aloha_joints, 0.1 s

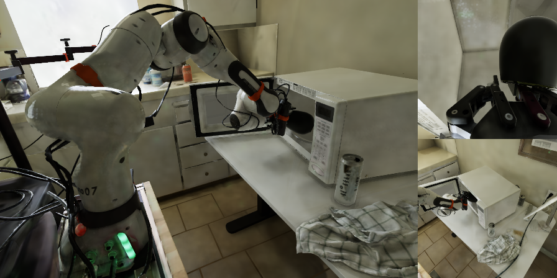R joints 42 56 -23 -85 -151 139 93, 815 291 158, 99 11 -11, -11 7 -99, 26. Camera 57 -482 516, 35 84 -42, 90 -42 -9
[0.732, 0.982, -0.409, -1.489, -2.632, 2.430, 1.616, 0.30]

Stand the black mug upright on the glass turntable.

[0.737, 0.969, -0.410, -1.508, -2.631, 2.418, 1.617, 0.30]
